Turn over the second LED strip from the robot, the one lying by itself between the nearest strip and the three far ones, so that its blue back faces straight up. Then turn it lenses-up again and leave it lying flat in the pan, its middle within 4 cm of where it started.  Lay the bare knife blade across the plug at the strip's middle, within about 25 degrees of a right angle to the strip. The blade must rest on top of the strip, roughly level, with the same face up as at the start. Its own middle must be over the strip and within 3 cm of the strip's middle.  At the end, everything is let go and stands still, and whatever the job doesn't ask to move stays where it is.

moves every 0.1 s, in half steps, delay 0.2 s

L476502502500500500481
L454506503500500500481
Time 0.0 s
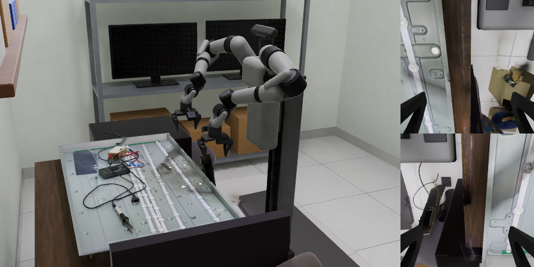C520 R482681747501600502405501468089e513592815 L514681661502600501594498535089e580593627

L404512508500502500490
L369516510500504500500
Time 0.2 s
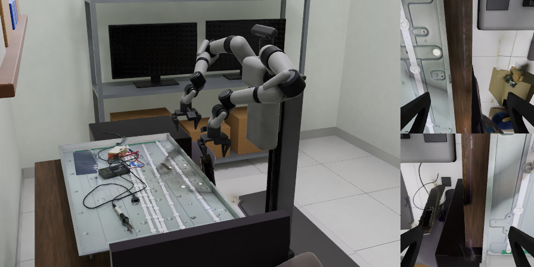C520 R482681747501600502405501468089e513592815 L510681662502600501594498534068e577595627

L347518517501506503500
L349516524501506503500
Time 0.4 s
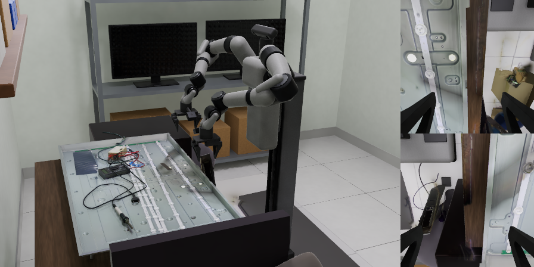C520 R482681747501600502405501468089e513592815 L498684661502600500594498535070e568599628

L360526523501506503500
L364532523501506503500
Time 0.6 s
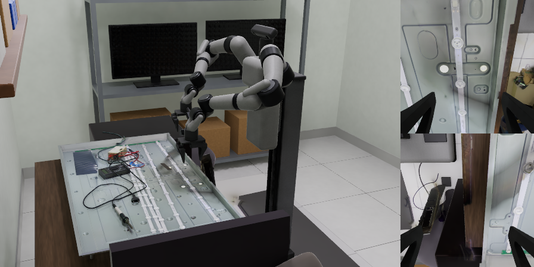C520 R482681747501600502405501468089e513592815 L483686661501600500594499533070e557605632

L381540523
L398548523503504499500
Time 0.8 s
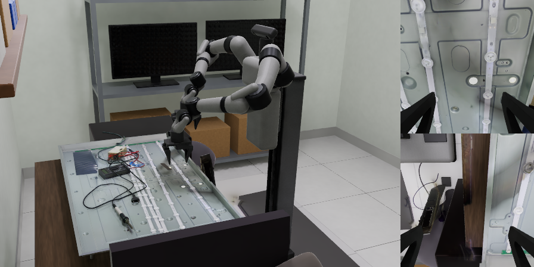C520 R482681747501600502405501468089e513592815 L468688662498600499595502531070e547609637

L432538522
L457524518
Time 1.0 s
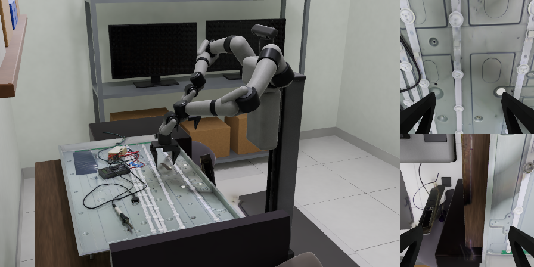C520 R482681747501600502405501468089e513592815 L457692663498600498595503530070e540613644

L483510513
L497506501
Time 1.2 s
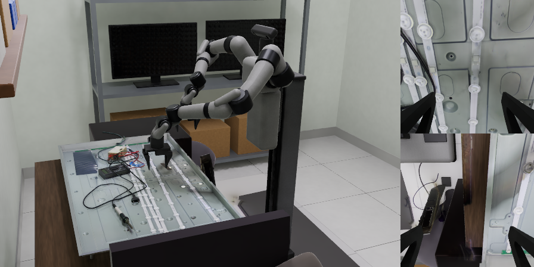C520 R482681747501600502405501468089e513592815 L452694665498600499596502529070e536616648

L505504504
L504502501
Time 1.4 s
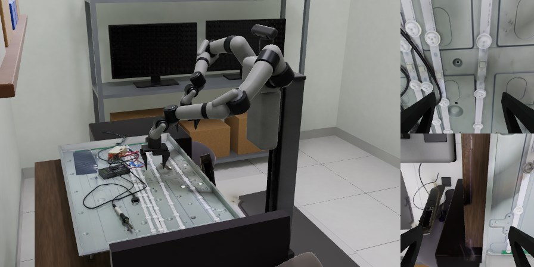C520 R482681747501600502405501468089e513592815 L451695665498600499596502529070e535616649

L504502501
L504502499
hold
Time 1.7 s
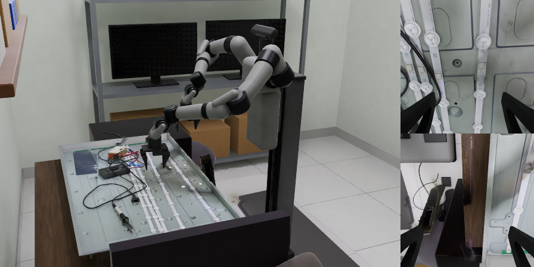C520 R482681747501600502405501468089e513592815 L451695665498600499596502529070e535616649

hold
hold
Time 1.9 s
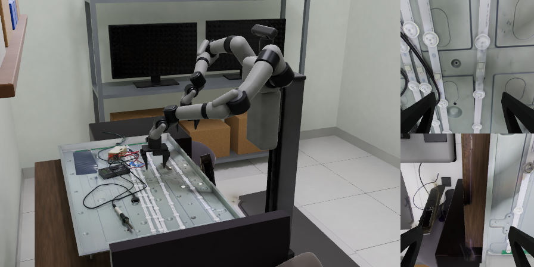C520 R482681747501600502405501468089e513592815 L451695665499600499596501529070e535616649

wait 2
L502514513500500500465
L504528525500500500465
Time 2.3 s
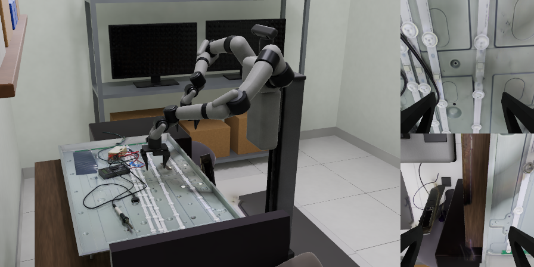C520 R482681747501600502405501468089e513592815 L451695665499600500596501529070e535616649

L504536542500500500478
L504536553
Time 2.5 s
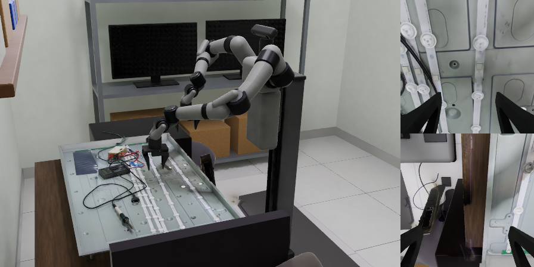C520 R482681747501600502405501468089e513592815 L452697667500600501596500529036e534617650

L502536548
L502538537
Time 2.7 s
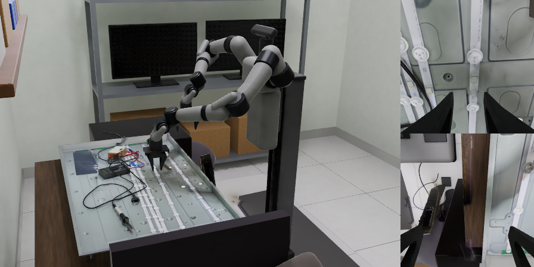C520 R482681747501600502405501468089e513592815 L453700672500600501595499530034e533620652

L500530513
L499526502
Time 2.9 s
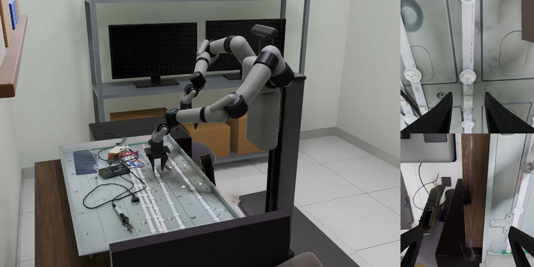C520 R482681747501600502405501468089e513592815 L453703676500600502596499529034e533622654

L497518497
L496514499
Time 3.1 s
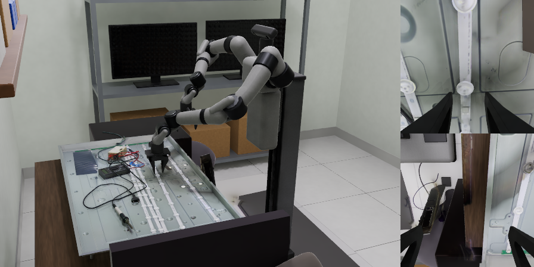C520 R482681747501600502405501468089e513592815 L453706676501600501595499530034e532623655

L496510501
L496508499
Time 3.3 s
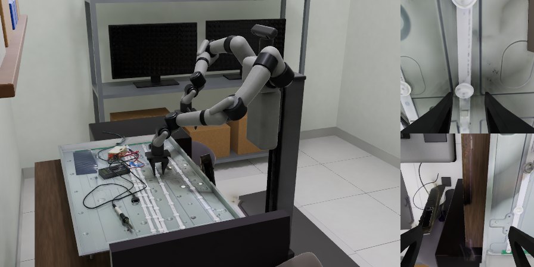C520 R482681747501600502405501468089e513592815 L454707676501600501595499530034e532624655

L496510499
L494510498
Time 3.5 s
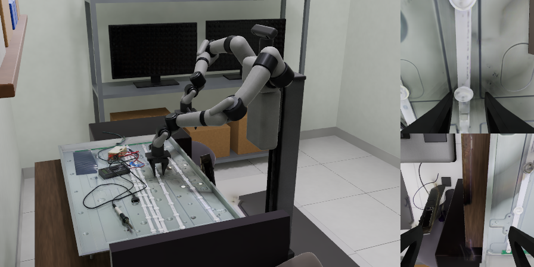C520 R482681747501600502405501468089e513592815 L454708677501600501595499530034e532624656

L496508499
L498508499
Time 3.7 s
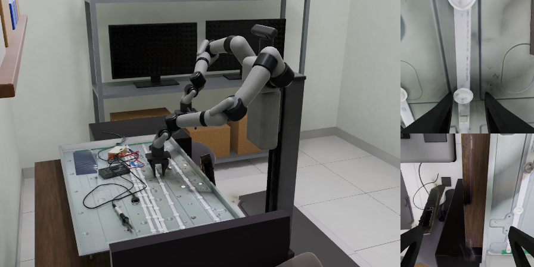C520 R482681747501600502405501468089e513592815 L453709677501600501596499530034e532625656

L500506500
L499506497
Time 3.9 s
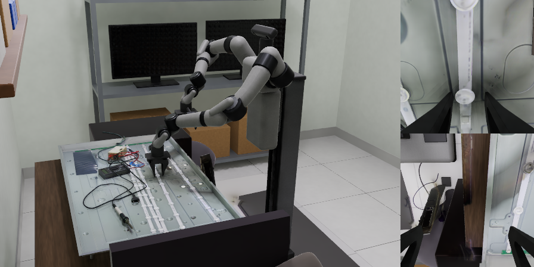C520 R482681747501600502405501468089e513592815 L453709677500600500596500530033e532625656

L499506497
L499506497
L498506499
L498506499
L501506498
L501506498
L500506500
L498506499
L499506497
L501506498499500502495
L501506498499500502495
L500504500499500502492
L502500501499500502492
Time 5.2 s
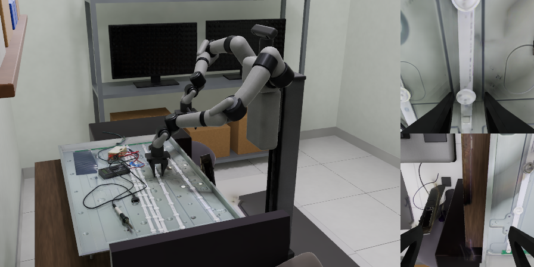C520 R482681747501600502405501468089e513592815 L453709677500600500596500529030e532625656

L500500500499500502492
L501500498500500500492
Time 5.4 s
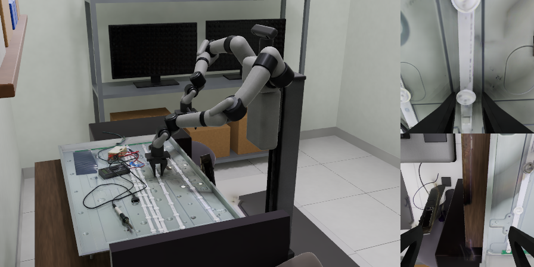C520 R482681747501600502405501468089e513592815 L453709677499600501596500529023e532625656

L501502496500500500492
L501500498500500500493
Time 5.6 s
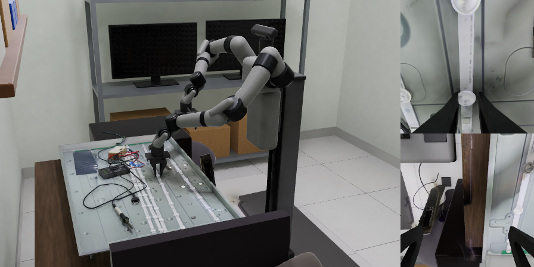C520 R482681747501600502405501468089e513592815 L453709677499600501596500529017e532625656

L501500498500500500494
L501500498500500500495
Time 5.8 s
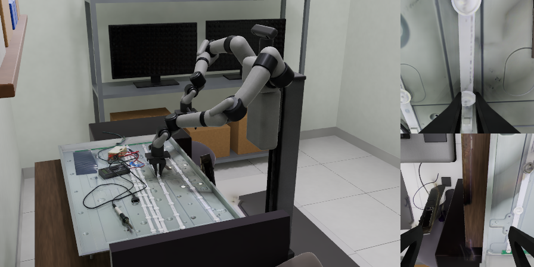C520 R482681747501600502405501468089e513592815 L453709677499600501596500529012e532625656

L501500498500500500495
L501500498500500500495
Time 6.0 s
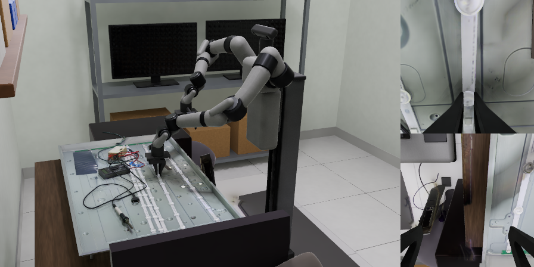C520 R482681747501600502405501468089e513592815 L453709677499600501596500529010e532625656

L499490497499500502495
L499480497499500502506
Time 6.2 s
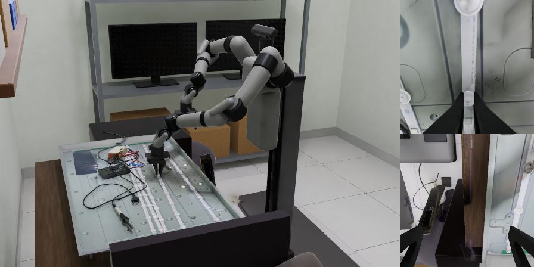C520 R482681747501600502405501468089e513592815 L453709677499600501596500529010e532625656

L501466496
L501458503
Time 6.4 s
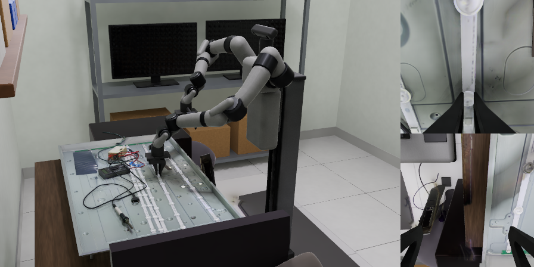C520 R482681747501600502405501468089e513592815 L453708677499600501596501529010e532625655

L493432502
L497420501
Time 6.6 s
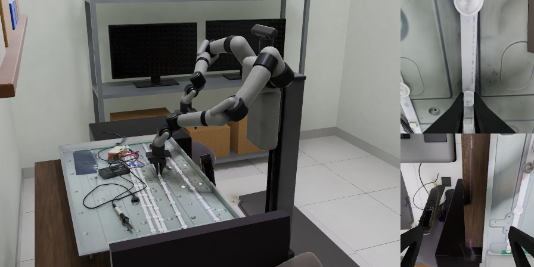C520 R482681747501600502405501468089e513592815 L453705676498600501596502529010e533623654

L489404500495500509500
L478396501491500518500
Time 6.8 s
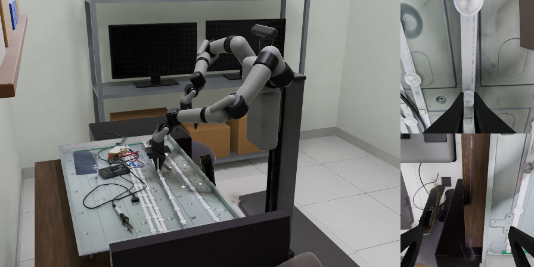C520 R482681747501600502405501468089e513592815 L453698677498600501596502529010e533619652

L464388506487502536500
L453384506485500548500
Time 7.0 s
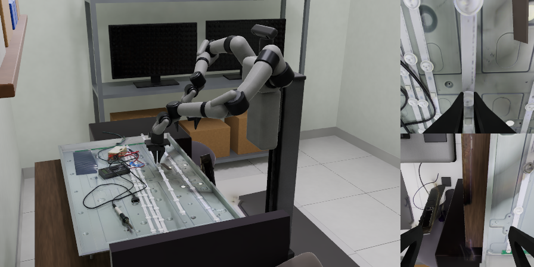C520 R482681747501600502405501468089e513592815 L452691677494600499595506529010e534616650

L453380506481500557500
L452376502479500563500
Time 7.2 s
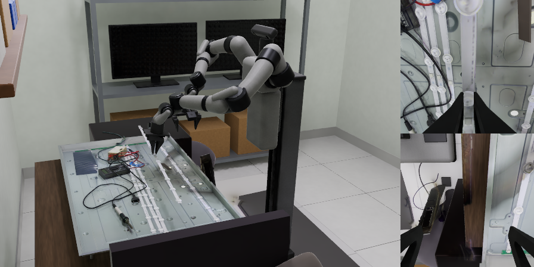C520 R482681747501600502405501468089e513592815 L447677678476597494593524528010e535612648

L460370505479502565500
L466370505481502565500
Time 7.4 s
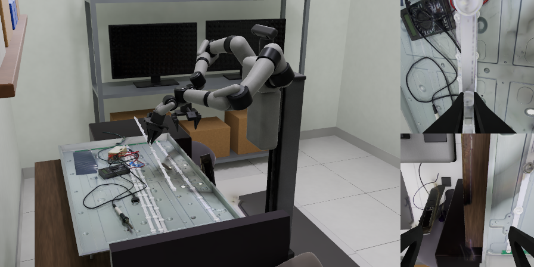C520 R482681747501600502405501468089e513592815 L442665679456589487585546526010e537610646

L475368506480500567500
L483368506479500569500
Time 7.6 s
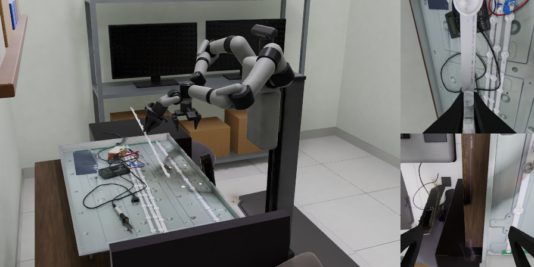C520 R482681747501600502405501468089e513592815 L438652679436575482572566522010e539610644

L497370509480500567500
L507370511481498565500
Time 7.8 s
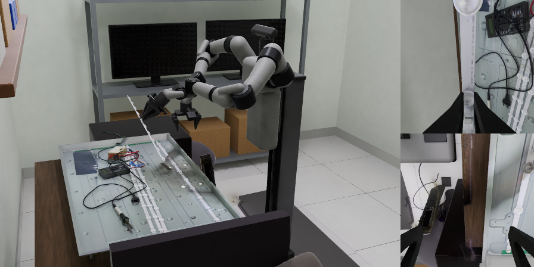C520 R482681747501600502405501468089e513592815 L435637680419554477552584516010e540610643

L518364509479496569500
L528362512479498569500
